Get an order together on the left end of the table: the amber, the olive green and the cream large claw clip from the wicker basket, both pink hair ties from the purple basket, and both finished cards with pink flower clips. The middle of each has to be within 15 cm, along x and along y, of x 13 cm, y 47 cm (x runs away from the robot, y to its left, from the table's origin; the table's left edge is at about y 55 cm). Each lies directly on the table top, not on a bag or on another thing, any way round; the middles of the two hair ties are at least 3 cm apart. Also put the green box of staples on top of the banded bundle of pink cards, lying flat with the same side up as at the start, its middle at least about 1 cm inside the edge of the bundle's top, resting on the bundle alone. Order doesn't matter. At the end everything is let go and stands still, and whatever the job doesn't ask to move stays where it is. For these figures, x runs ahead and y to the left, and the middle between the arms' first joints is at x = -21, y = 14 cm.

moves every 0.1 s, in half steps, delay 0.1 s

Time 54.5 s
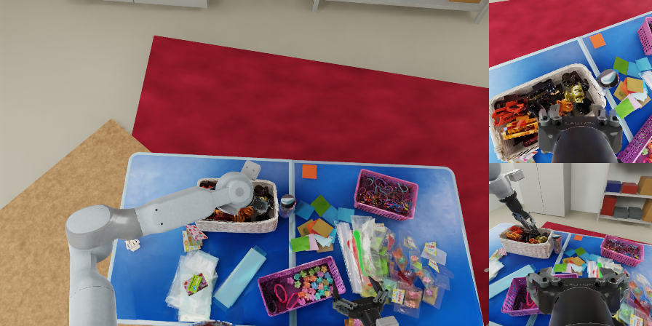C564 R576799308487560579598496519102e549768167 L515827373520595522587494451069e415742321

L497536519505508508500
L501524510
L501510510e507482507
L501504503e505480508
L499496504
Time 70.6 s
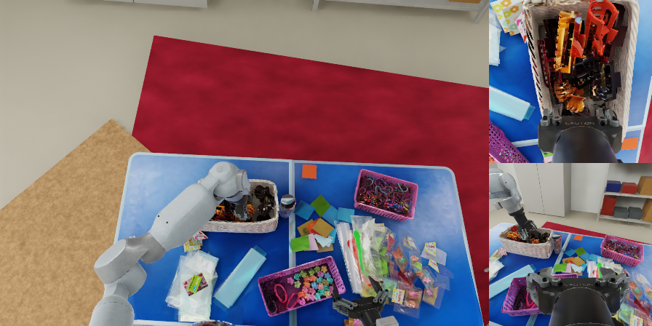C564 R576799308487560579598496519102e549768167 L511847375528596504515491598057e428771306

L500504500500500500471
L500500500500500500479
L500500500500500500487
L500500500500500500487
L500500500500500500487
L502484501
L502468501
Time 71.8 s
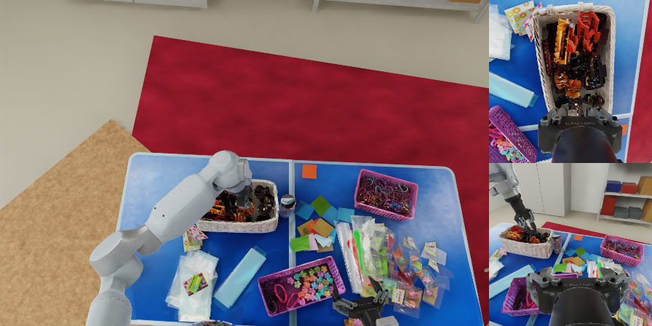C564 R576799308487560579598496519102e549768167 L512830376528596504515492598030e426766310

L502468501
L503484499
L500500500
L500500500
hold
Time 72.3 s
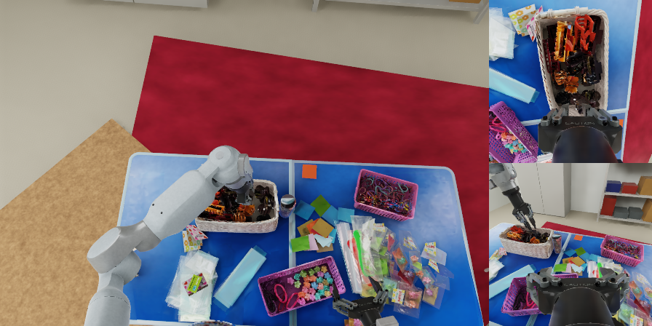C564 R576799308487560579598496519102e549768167 L512825376529596504516491598029e426764312

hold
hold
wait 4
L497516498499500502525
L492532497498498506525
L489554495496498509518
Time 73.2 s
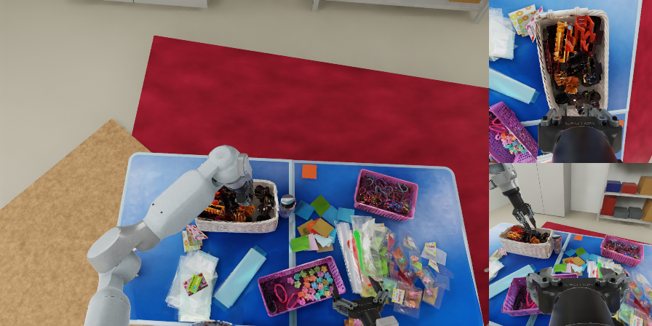C564 R576799308487560579598496519102e549768167 L512827376528596503516492598042e426764312

L488564492496498509505
L489552495497498508500
L493534496
L498514499
L498508499
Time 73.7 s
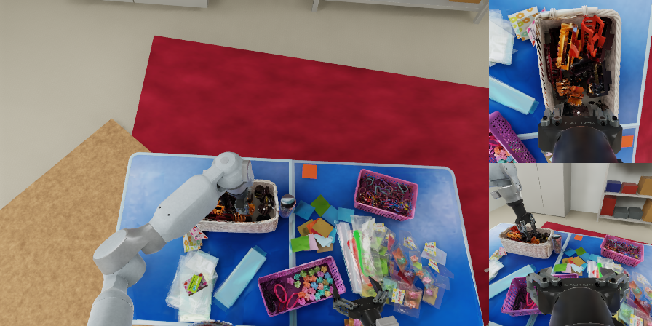C564 R576799308487560579598496519102e549768167 L510837375522597502514495599053e429766311

hold
hold
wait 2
L504512501
L507522500
L507534497
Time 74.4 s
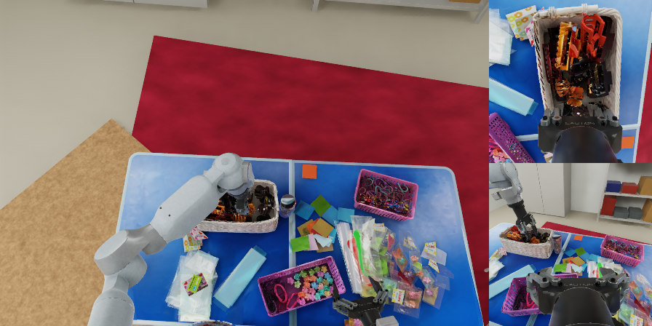C564 R576799308487560579598496519102e549768167 L510839376522597502515495599053e429766310

L507540500
L506536499
L503528499
L502520501
L503518499
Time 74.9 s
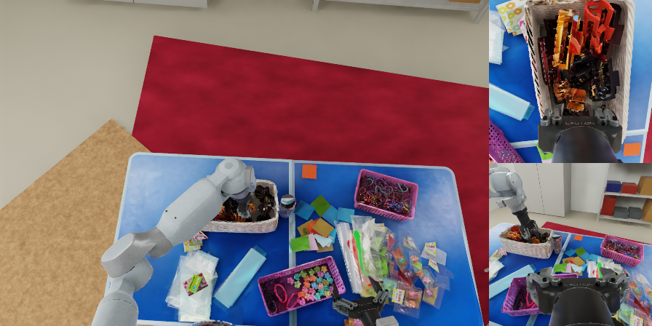C564 R576799308487560579598496519102e549768167 L512847376522598502515495599053e433768309

L503510499497500501473
L501504498497500501473
L500498500500500500481
L500498500500500500485
L500498500500500500485
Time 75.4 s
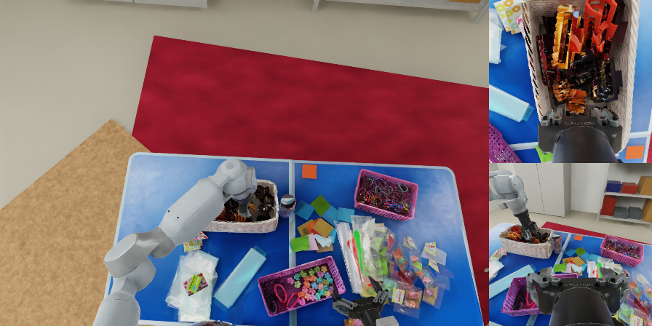C564 R576799308487560579598496519102e549768167 L512849376522598501515496599041e434768309

L498500499500500500485
L500484500
L502466501
L506432506
L508408505
L509408508
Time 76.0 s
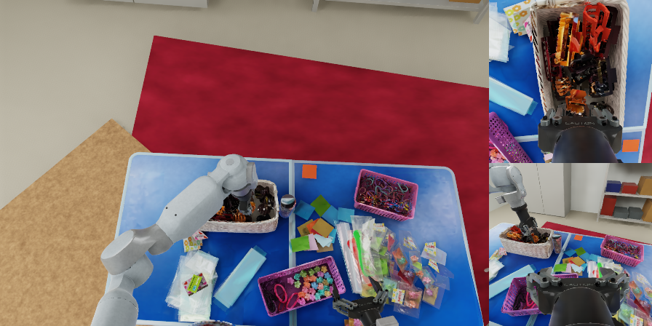C564 R576799308487560579598496519102e549768167 L512839375522598500515497599041e433766311

L508424505
L503452502
L501470503
L499488502
L499496502e494490506
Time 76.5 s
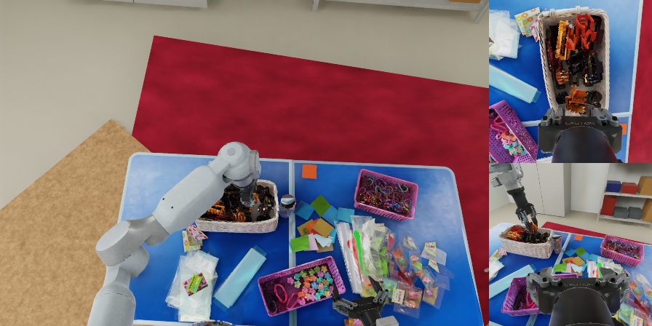C564 R576799308487560579598496519102e549768167 L514825376522598501515496599041e431760315

Le494492506
hold
hold
hold
L488498492
L475498484500504500490
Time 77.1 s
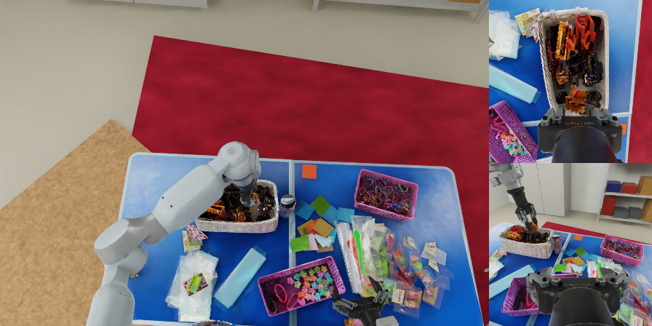C564 R576799308487560579598496519102e549768167 L513825376522598501515495599041e428759315

L445502460500510500490
L425502439500516500490
L408500426500520500490
L404498421500520500490
L399502420500520500490
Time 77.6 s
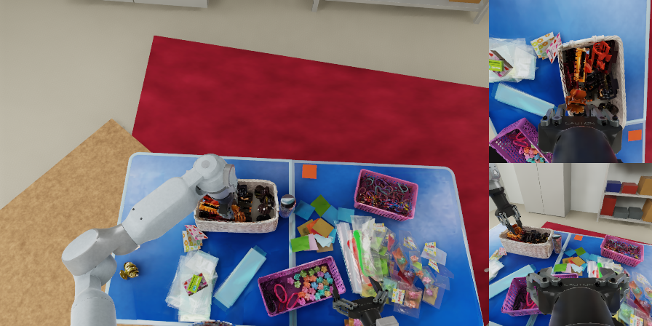C564 R576799308487560579598496519102e549768167 L495825364522598499525496597041e409761308

L399504417500522500490
L399506420501522498490
L401508421501520498490
L401516421500518500490
L401520421500520500490
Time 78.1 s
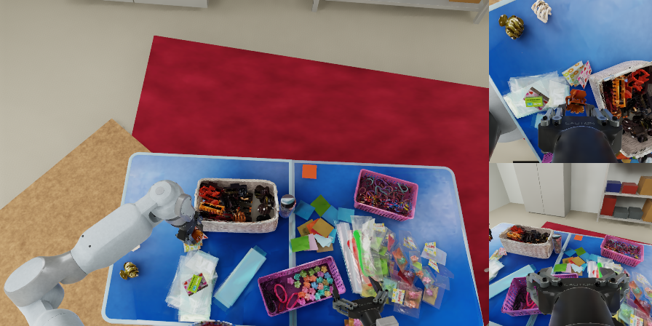C564 R576799308487560579598496519102e549768167 L468827344521598495542496590041e382757291

L401522421500520500490
L400522423500520500490e428466405
L400524423498520499490e435458405
L399524425500518500490
L397524423500516500490
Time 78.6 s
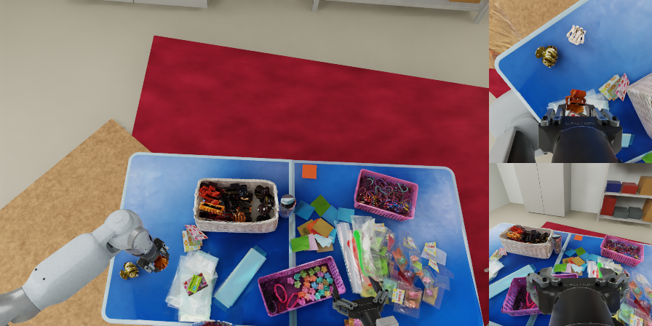C564 R576799308487560579598496519102e549768167 L441834324520598491558495581041e363747268

L398524422500516500490
L404532428499516502490
L410540429497518501490e478430453
L442556450497516501490e493482474
L466564478499514502490
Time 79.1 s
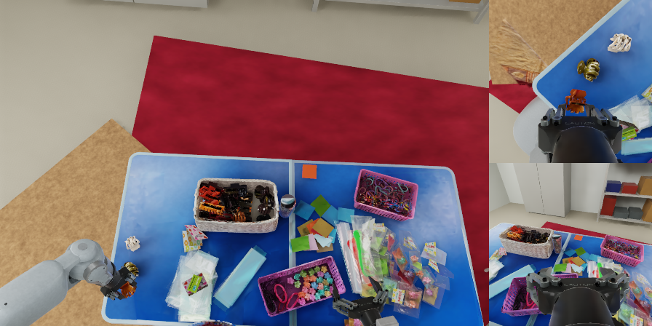C564 R576799308487560579598496519102e549768167 L418843306518598488570495571041e353728253

L493556493498510499490
L495548492
L498532496
L498524496
L498514496500502500517
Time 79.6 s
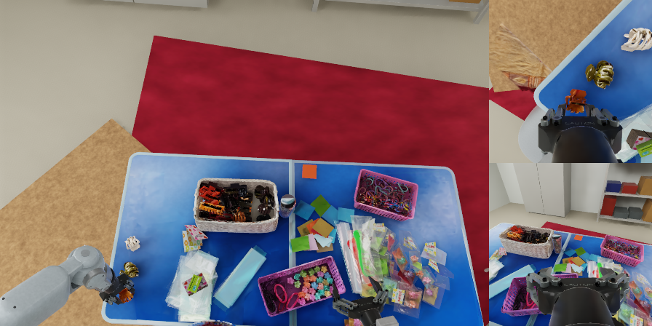C564 R576799308487560579598496519102e549768167 L415854305517598487574496567041e354733252

L501506496500502500517
L501502496500500500514e502508494
L501502496e502508494
hold
hold
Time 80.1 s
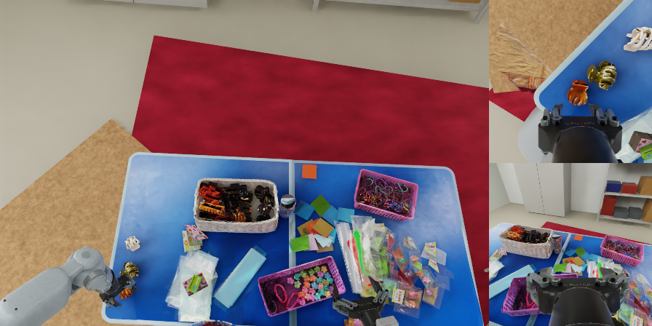C564 R576799308487560579598496519102e549768167 L415855304517598487575495566057e354735252

hold
hold
hold
hold
hold
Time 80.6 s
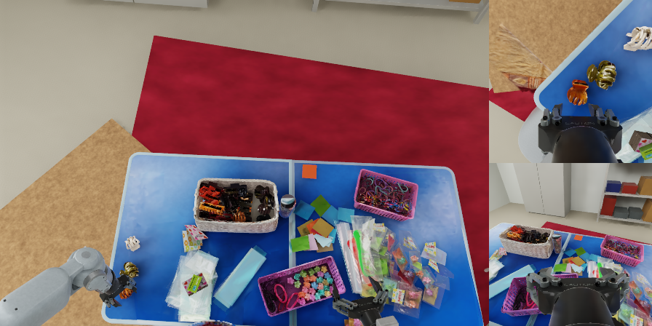C564 R576799308487560579598496519102e550768167 L415855304517598487575495566057e354735252

R490510501494502498460 L499486502
R480518501489504498460 L495472504
R470518506488504497460e538484493 L487436508505500510523
R467520507486504496460e623426473 L483408511512500522523
R464522500486502496460 L465398528515504524516
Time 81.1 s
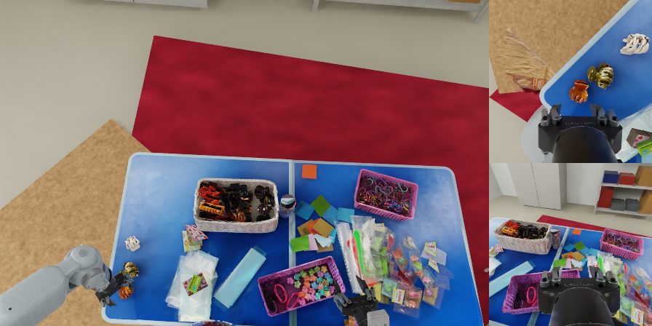C564 R573802309492566575599496514054e556765168 L412847305512599489574498567069e353729251

R462530492483500496470 L442404538515504524505
R464530496483502496485e662408541 L429418547518500524500
R463530498482500495495e653426566 L434432543515500521500
R459530497482500495500 L445448533510500518500
R458530502482504495500 L454458530509500515500
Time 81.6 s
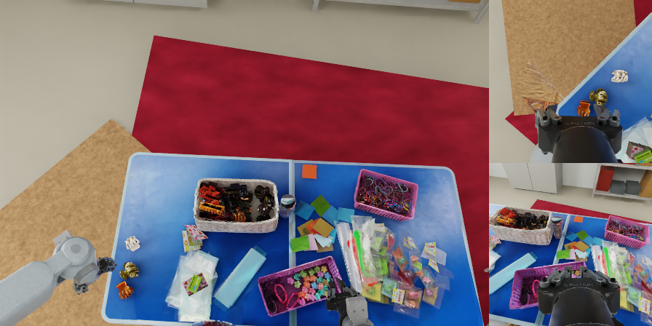C564 R566809310498576565599494511018e595744175 L398826314491600502575506566080e351713249

R453532506480504494500e606494638 L469472518508500510500
R451532506478504493500e585514651 L481480511506500506500
R454530508480494494500 L491490506
R459528512483484494500 L497496505
R469526511483482494500e542478618 L498498503
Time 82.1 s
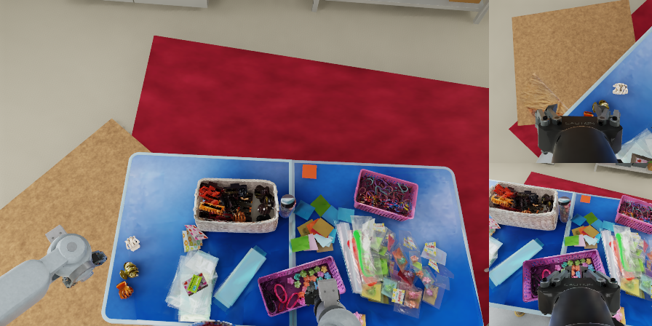C564 R554818309502588548599491511018e616744206 L392821317485599506575508566080e351709248

R472524510484480495500e536470614
R478522512487482494500
R476522511487482494500
R473524511487482494500e510474602
R477524514488482492500
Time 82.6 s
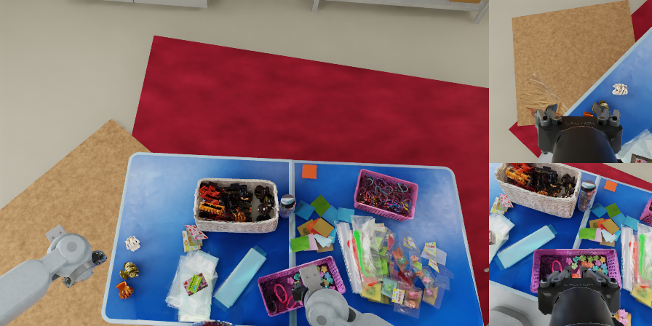C564 R546825310498594534595491529018e622739233 L392821318485599506575508566080e351709248

R474526514487482494500
R471532512484480495500
R477534514483478494500
R482534512482476491500
R491542513479472489500
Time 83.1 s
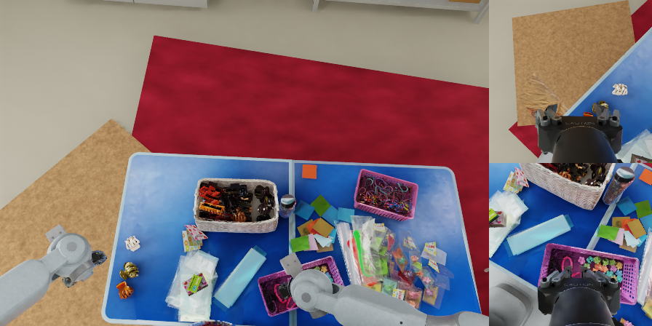C564 R537833311497598519588493547018e620731261 L392820318485599506575508566080e351709248

R495550511473468490500
R512552515479472489500
R518552516483476489500
R513542506488486492500e441460572
R512526510496496495500e460472543
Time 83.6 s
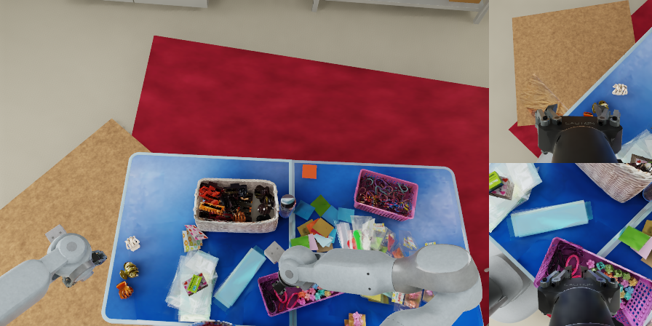C564 R535846311501600498573500568018e606715291 L392820318485599506575508566080e351709248

R509512504
R505504503
hold
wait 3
R500504500500498500500
R499510497
